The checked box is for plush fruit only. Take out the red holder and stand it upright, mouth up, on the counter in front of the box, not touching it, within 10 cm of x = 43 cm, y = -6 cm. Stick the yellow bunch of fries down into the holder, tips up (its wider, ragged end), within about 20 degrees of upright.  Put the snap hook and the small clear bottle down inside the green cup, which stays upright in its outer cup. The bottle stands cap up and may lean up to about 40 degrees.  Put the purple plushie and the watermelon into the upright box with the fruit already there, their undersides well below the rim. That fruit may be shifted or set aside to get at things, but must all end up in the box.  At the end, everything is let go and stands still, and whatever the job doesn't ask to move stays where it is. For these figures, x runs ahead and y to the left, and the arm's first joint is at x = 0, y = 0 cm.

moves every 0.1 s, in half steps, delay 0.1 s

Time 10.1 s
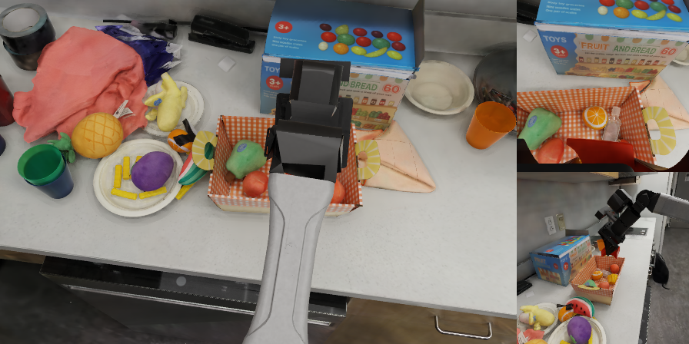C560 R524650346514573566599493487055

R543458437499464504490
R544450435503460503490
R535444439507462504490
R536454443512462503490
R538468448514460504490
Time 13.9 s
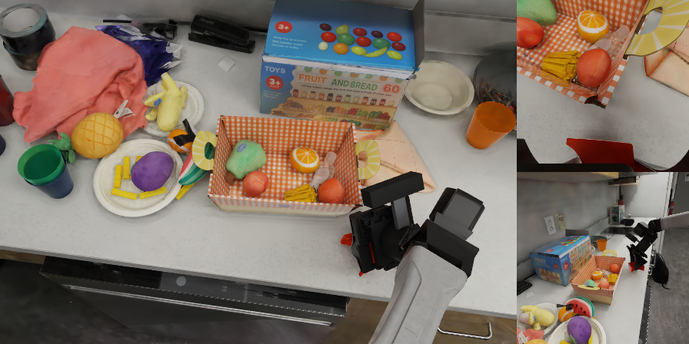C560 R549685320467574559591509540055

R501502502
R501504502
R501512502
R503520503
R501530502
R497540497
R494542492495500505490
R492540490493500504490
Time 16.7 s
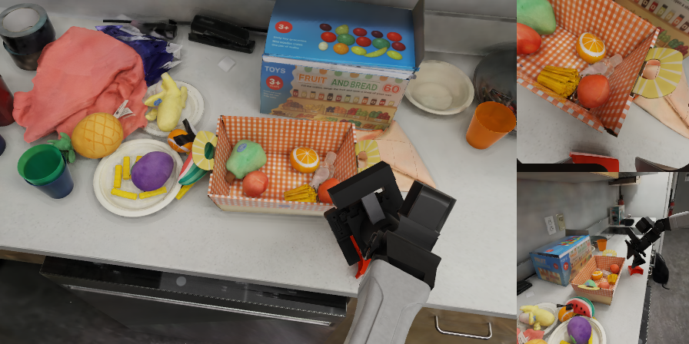C560 R547677326487570570588475541063

R505462497506510444469
R505458495509512442490
R503454488511516443505
R503454480512518445500
R499462473510520447500
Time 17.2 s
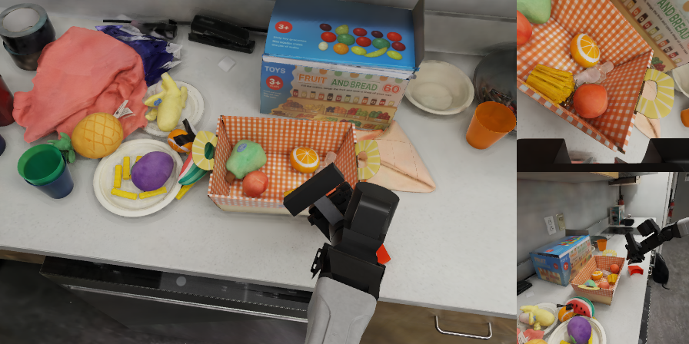C560 R544673328511564576575444536024

R498470468510522447500
R495494457504526447500
R492512450499528450500
R500512454495524464500
R506504454495522470500
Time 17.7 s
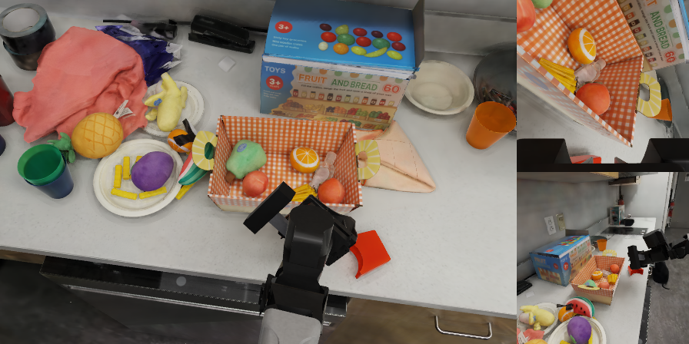C560 R538674324536551578557422526024

R508490461501520473500
R501488463502518476500
R498490468502514478500
R499490471501512482500
R504486476502510486500
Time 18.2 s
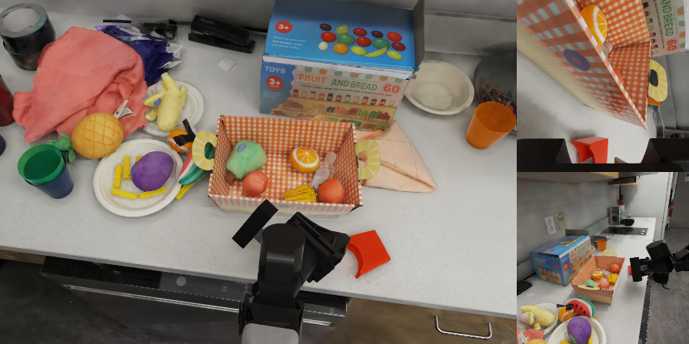C560 R537677319549546574547415522024

R504484478504510486500
R499482479504508486500
R495486478501508488500
R497486481501508490500
R502482486503506490500
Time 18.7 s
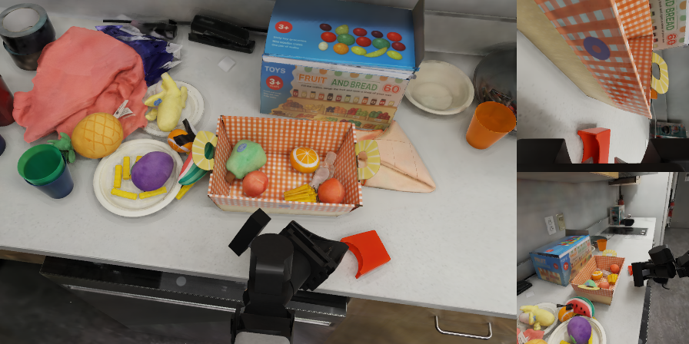C560 R536678315554543572543412521024

R504478491504506493500
R504480493503504495500
R502480494503502497500
R501482496
R501484496
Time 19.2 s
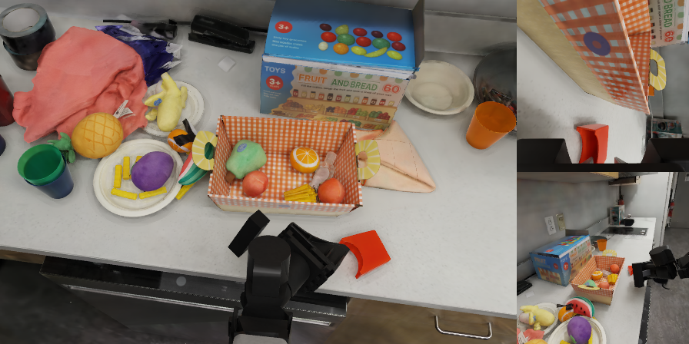C560 R537677314556541572541411519024

R499492498
hold
hold
hold
hold
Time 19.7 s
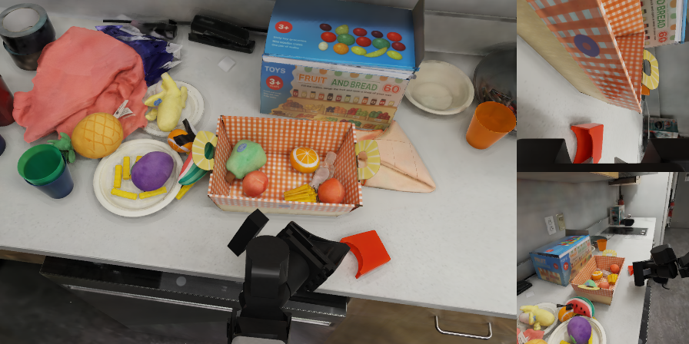C560 R536676314557540572540410518024

R506508500500502500500
R511512499500506500500
R518526501500508500500
R524540504500512500500
R529552508496510501500
R534560505491510502500
R541544509495508503500
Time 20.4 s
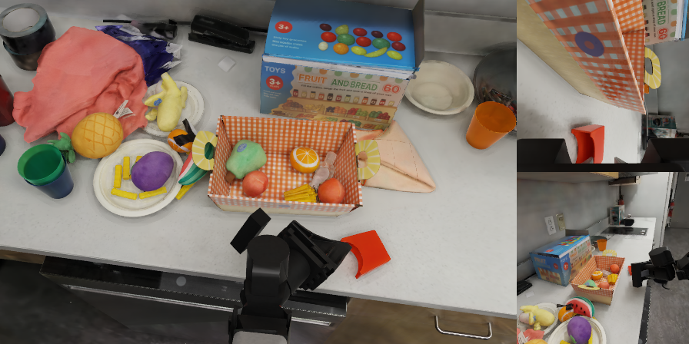C560 R538678315559539571540410516024

R544530514499506502500
R533520515
R530514520
R526510526
R526510526
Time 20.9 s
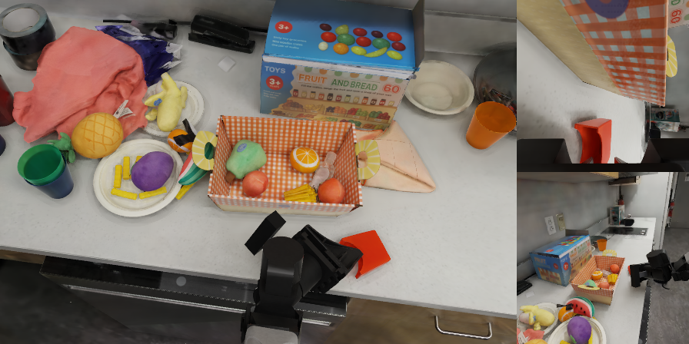C560 R544683314562540567540410516024

R526508527
R525508529
R525508529
R524508527
R523506525
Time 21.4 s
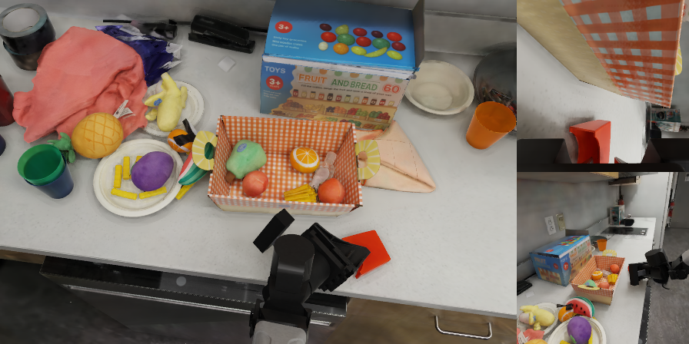C560 R547684316562540567541410516024

R519506523
R515506522
R513506522
R511506521
R511504521
